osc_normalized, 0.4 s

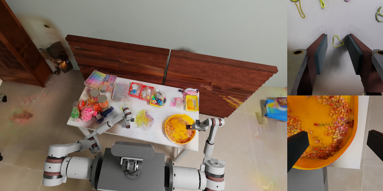R 393 -410 137, 23 1 -97, -3 -100 -2, 78. L 425 108 15, 1 -1 -100, -98 -19 -1, 29. Camera -104 -37 1333, 54 3 -84, 9 -100 3

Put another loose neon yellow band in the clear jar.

[0.000, 0.000, 0.000, 0.000, 0.000, 0.000, -1.00, 0.000, -0.004, 0.007, -0.021, 0.008, -0.003, 1.00]
